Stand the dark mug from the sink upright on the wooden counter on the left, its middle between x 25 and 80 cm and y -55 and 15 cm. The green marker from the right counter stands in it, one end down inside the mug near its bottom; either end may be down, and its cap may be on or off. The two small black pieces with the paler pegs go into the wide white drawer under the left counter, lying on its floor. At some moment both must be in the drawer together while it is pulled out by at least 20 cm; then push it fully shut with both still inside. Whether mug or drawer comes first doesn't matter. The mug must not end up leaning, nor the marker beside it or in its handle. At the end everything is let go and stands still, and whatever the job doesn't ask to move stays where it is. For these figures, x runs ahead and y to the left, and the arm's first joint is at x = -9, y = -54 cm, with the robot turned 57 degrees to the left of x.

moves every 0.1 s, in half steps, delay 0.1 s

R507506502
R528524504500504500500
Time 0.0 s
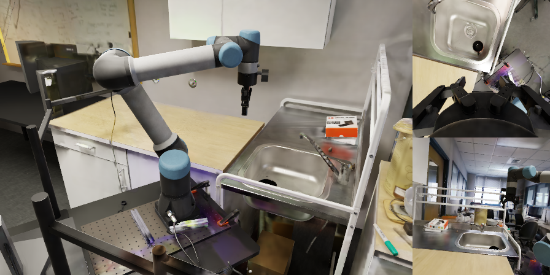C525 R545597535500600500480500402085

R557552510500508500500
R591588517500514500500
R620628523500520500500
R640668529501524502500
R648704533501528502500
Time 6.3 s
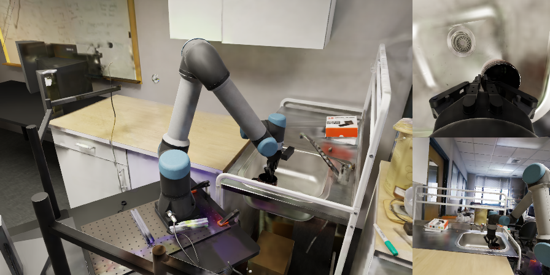C525 R581683546500600500443500418009

R504452501
R504450501
R504448501
R504448501
R504448501
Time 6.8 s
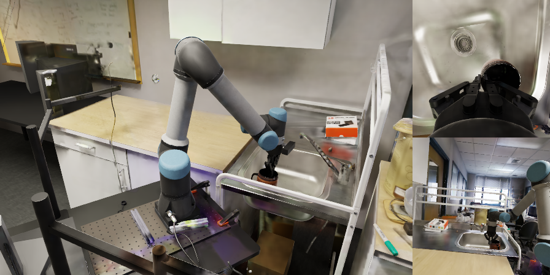C525 R581676546500600500443500418009

R504456501
R504456501
R504454501
R504452501
R504450501
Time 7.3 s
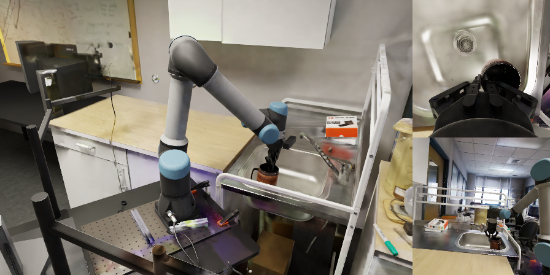C525 R581669546500600500443500418009

R504448501
R504448501
R504446499
R504454499
R504454499
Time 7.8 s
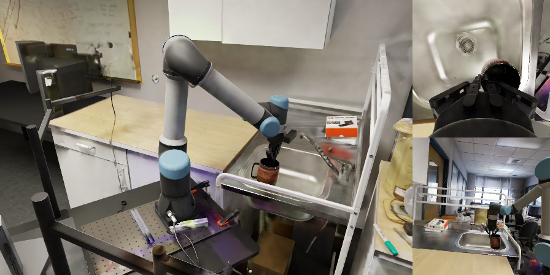C525 R581662546500600500443500418009

R504454501
R504452501
R504450501
R504448501
R504448501
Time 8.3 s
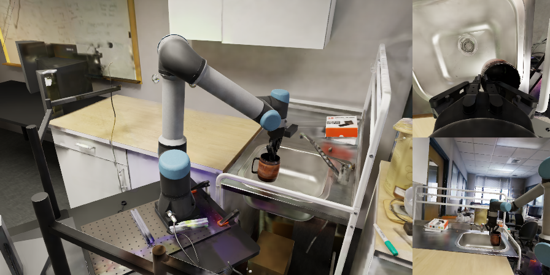C525 R581656546500600500443500418009

R504446501
R504454501
R504466499
R504478499
R504488499
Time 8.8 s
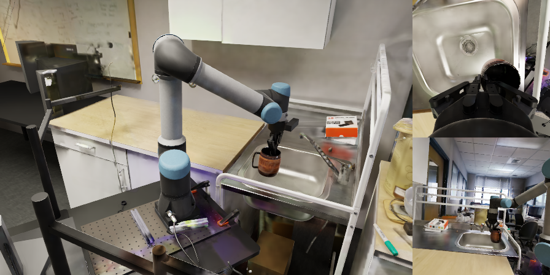C525 R581649546500600500443500418009

R504492501
R504494501
R504496501
R504498499
hold
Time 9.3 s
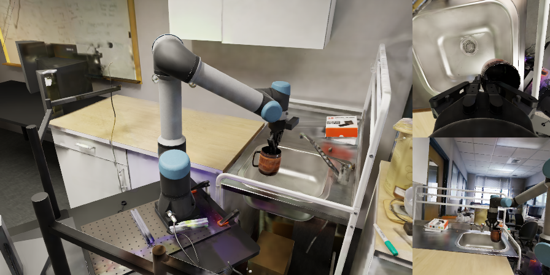C525 R581648546500600500443500418009

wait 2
R495500506500496500491
R484500522500486500491
R464500548501468502491
R437502577501448502491
R407502607502426501491
R376504629503406503491
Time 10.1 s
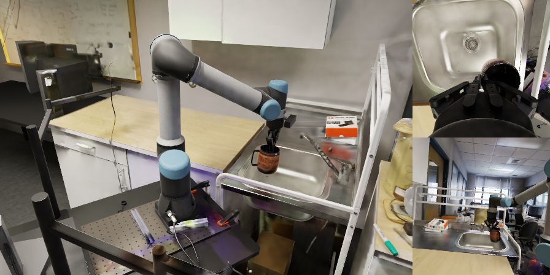C525 R578647550500600500453500412009

R347504644503388503491
R320506652505374503491
R299506650505364503491
R280506643506358505491
R325506605503390503491
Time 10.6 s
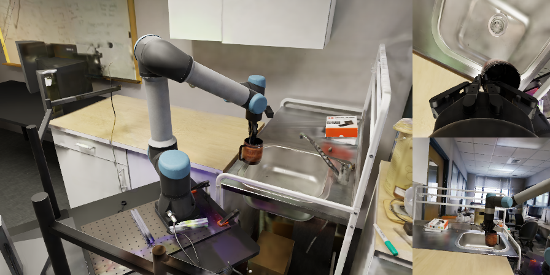C525 R556647572499600502509502400009

R319506592503388503491
R313508579503388503491
R300508572505382503491
R293508562505380503491
R302508549505386503491
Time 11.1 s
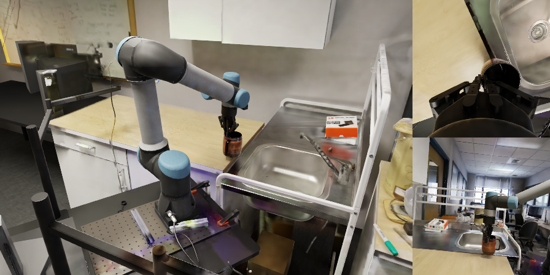C525 R529648587496600503565505424009

R320508535503398503491
R352508521503414503491
R389506512501436504491
R426506503501460502491
R456506501501476502491
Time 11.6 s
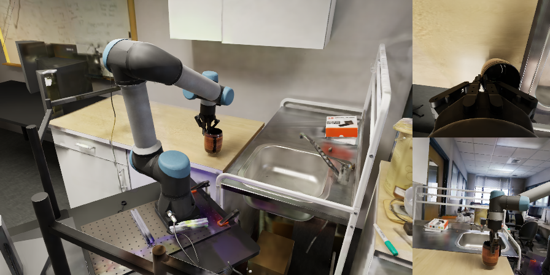C525 R504648593494600503593507464009

R474506497501488502491
R484504496499494502491
R491504497
R493504498
R495504497
